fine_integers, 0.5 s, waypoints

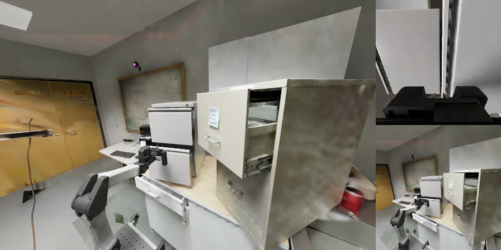R 475 164 354, 97 23 0, 0 0 -100, 19. Camera -88 -501 730, 81 54 -23, 54 -84 -5
47456,16394,35422,-13081,10379,-10363,1897

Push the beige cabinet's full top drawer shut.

45043,6247,37239,-11766,11772,-12280,2043
